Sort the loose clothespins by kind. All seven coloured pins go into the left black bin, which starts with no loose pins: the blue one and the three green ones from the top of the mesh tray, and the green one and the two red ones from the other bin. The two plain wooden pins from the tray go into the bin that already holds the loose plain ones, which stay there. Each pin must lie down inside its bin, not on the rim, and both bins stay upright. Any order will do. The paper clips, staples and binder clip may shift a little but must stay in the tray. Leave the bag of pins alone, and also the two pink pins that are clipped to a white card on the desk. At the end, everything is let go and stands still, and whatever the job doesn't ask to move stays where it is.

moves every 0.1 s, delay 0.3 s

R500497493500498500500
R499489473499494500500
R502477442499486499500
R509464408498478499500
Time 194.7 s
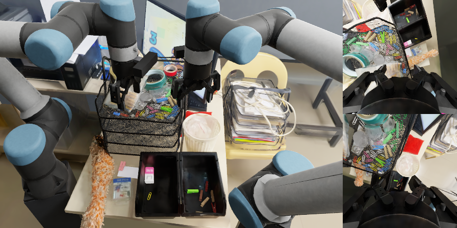C543 R517625393502600500596498530085 L468625396500600501460501408085

R524453377497471498500
R524461396498475499500
R544457384498471498500
R566456378498468498500
R559466403498474498500
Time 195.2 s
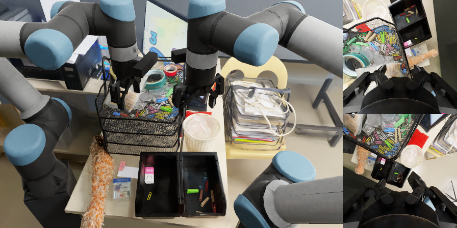C543 R518617374503600499590498544085 L468625396500600501460501408085

R580466401498471498500
R595469408498470497500
R579476430498476498500
R588479438498475498500
R584483452499478498500
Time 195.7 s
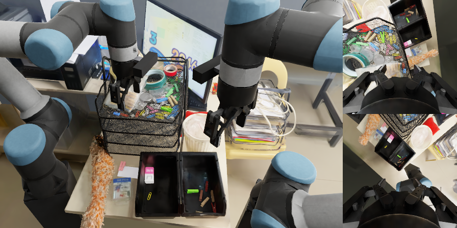C543 R535605342505600498573498569085 L468625396500600501460501408085

R572488464499482498500
R553492476499487499500
R534496486499492499500
R519498493500496499500
R510499496
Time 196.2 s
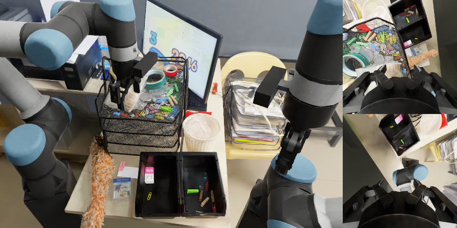C543 R559599323507600499553497584085 L468625396500600501460501408085

R505500498
R503500499
hold
hold
hold
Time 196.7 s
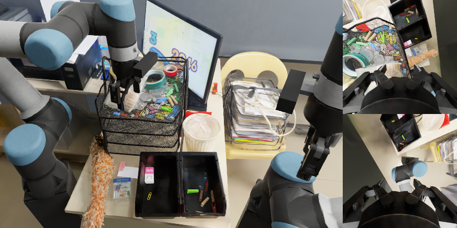C543 R566598321508600499549497587085 L468625396500600501460501408085

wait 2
L508500501
L528500504500498500500
L554502509499496500500
L578507515499495500500
L588512520499494500500
L579514519499495500500
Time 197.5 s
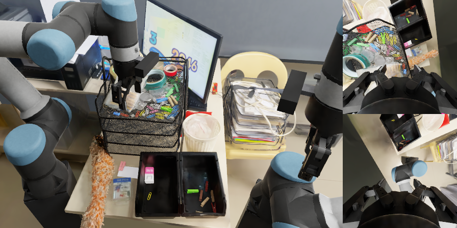C543 R566598321508600499549497587085 L470625396500600501461501408085

L557512515499496500500
L536508510
L519505506
L510502503
L505501501
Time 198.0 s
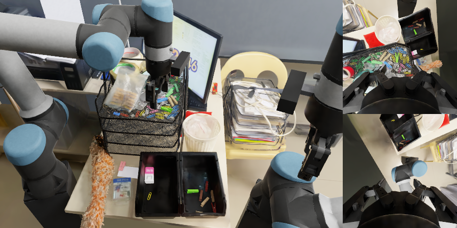C543 R566598321508600499549497587085 L492628401500600500466500406085

L502500500
hold
hold
hold
hold
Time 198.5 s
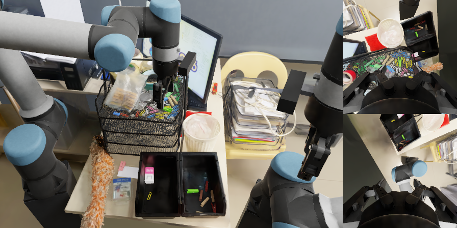C543 R566598321508600499549497587085 L495628402500600500467500406085

L500502500500500500460
L500504500500501500460
L500505500500501500460
L500507500
L500508500500501500460
L500509500500500500466
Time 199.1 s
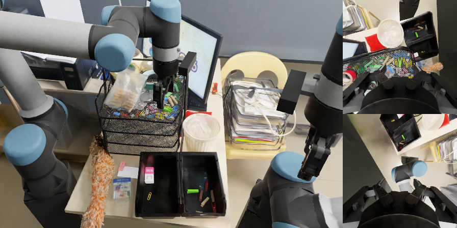C543 R566598321508600499549497587085 L495628402500600500466500406077

L500512500500500500476
L500514500500500500476
L499515500500500500489
L499516501
L499514501
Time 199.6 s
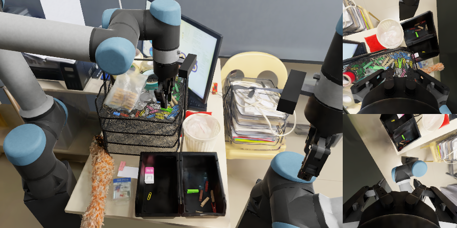C543 R566598321508600499549497587085 L496630402500600500466500406027

L499511500
L499507500
L499505500
L499503500
L499503500
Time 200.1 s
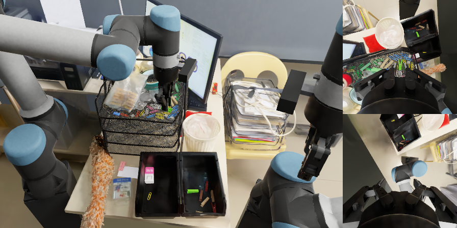C543 R566598321508600499549497587085 L496634402501600500466500406021

L499502500
L499502500
hold
L499500500500500500479
L500500500500500500479
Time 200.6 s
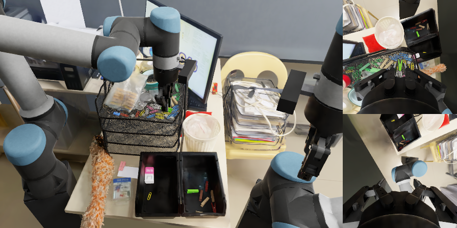C543 R566598321508600499549497587085 L496635402500600500466500406021

L500499500500500500479
hold
L500499500500500500491
L500499500500500500491
L500499500500500500491
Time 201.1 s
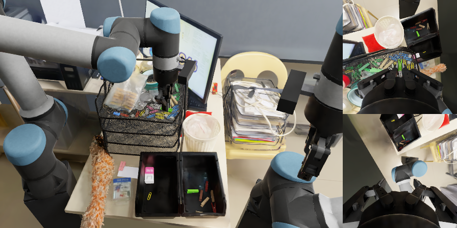C543 R566598321508600499549497587085 L495635402500600500466500406009

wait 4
L500494500
L500488500
L500482500
L500478500
L500480500
L500485500
L500491500
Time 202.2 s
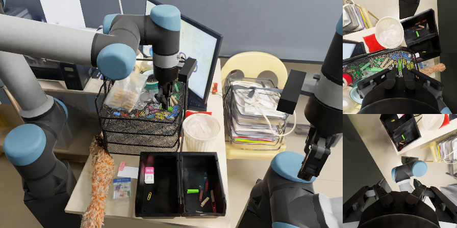C543 R566598321508600499549497587085 L496633402500600500466500406009

L500495500
L500497500
hold
hold
hold
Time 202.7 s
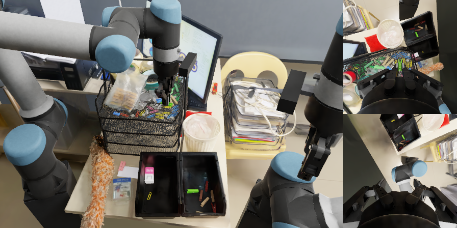C543 R566598321508600499549497587085 L496629402500600500466500406009

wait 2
L498502486
L493503455
L486506426
L483506419
L485506436
L489504458
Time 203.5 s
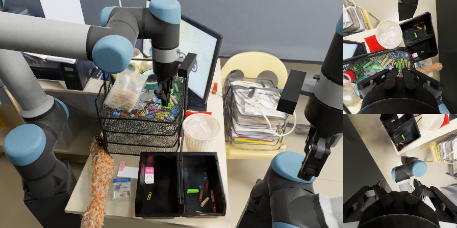C543 R566598321508600499549497587085 L495628398500600500466500406009

L493503477
L496503489
L498502495
L499502498
L499502499
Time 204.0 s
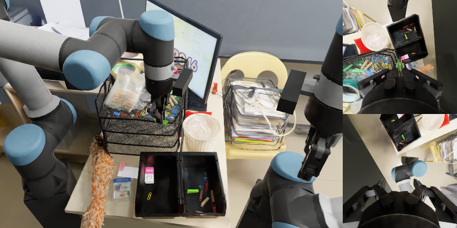C543 R566598321508600499549497587085 L492629381501600500466500406009

hold
hold
hold
hold
hold
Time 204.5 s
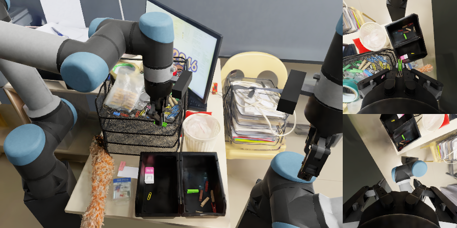C543 R566598321508600499549497587085 L491630380500600500466500406009

L502505498500498500491
L507520489500496500491
L513542476500493500491
L517567461500490500491
L516591448500486500491
L510609438500483500491
L504589450500486500491
L495595449500485501491
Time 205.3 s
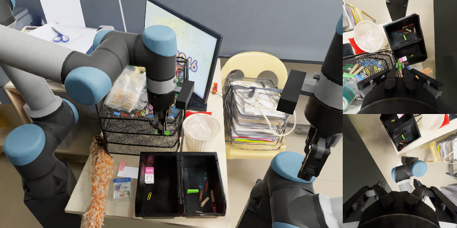C543 R566598321508600499549497587085 L494639375500600500471500404009

L485596450500485501491
L476600451500484501491
L470596455500484500491
L468582463500485500491
L472562474500489500491
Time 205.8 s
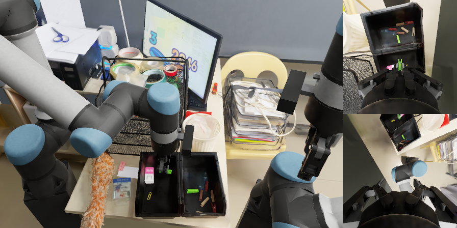C543 R566598321508600499549497587085 L495668359500600500486500401009

L480540484500492500491
L488523491500496500491
L494512495
L497506497
L499503499
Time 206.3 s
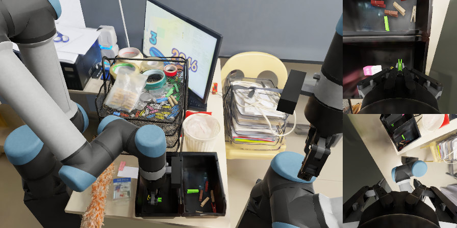C543 R566598321508600499549497587085 L487690349500600500500500400009

L499502499
hold
hold
hold
hold
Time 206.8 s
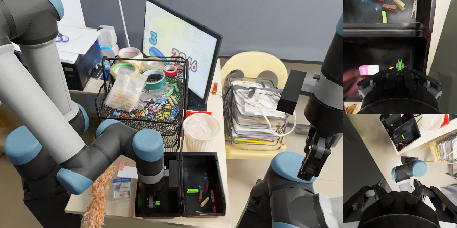C543 R566598321508600499549497587085 L486692348500600500501500400009

L501498500500500500514
L501497500500500500510
L501497500500500500510
L501497500500500500510
L501497500
L501497500
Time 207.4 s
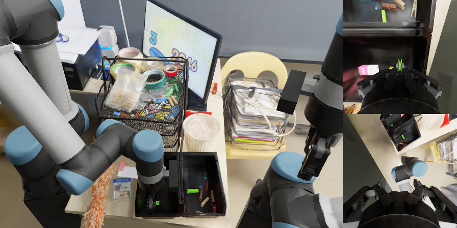C543 R566598321508600499549497587085 L485692348500600500501500400013

L501497500
L501498500
hold
hold
hold
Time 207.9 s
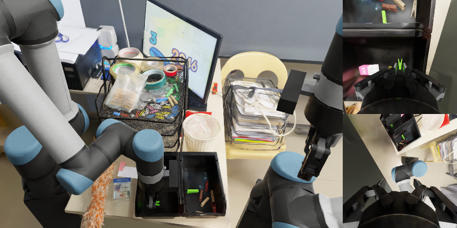C543 R566598321508600499549497587085 L485692348500600500501500400019

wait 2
L506492500
L522470500500498498500
L541437503500497497500
L556402509500496495500
L560375517500495494500
L546396516500496495500
L537395521500496495500
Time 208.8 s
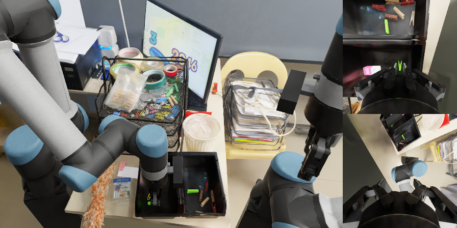C543 R566598321508600499549497587085 L490685348501600500502500400019

L524415520500497496500
L515439515500498497500
L509461510
L504479506
L502490503
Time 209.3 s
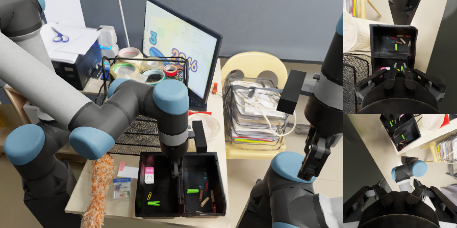C543 R566598321508600499549497587085 L504654352507600500506500400019

L501495501
L500498500
hold
hold
hold
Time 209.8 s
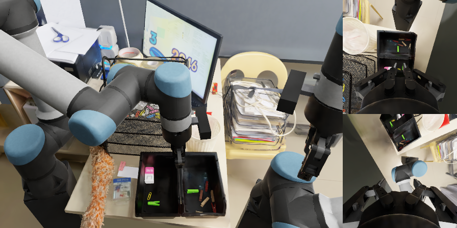C543 R566598321508600499549497587085 L506647354508600500507500400019

hold
L506512500500499501500
L520540501500498502500
L535579505500497504500
L544614510500495506500
L536600510500496505500
L531607514500496505500
L521590514499497504500
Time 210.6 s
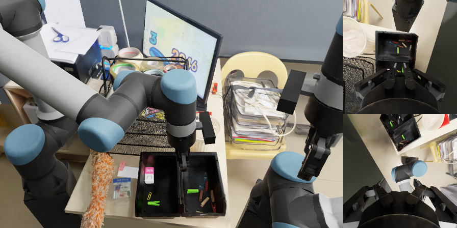C543 R566598321508600499549497587085 L510654355507600500509500400019

L513567511499498503500
L507544508
L503526505
L501514503
L500508502
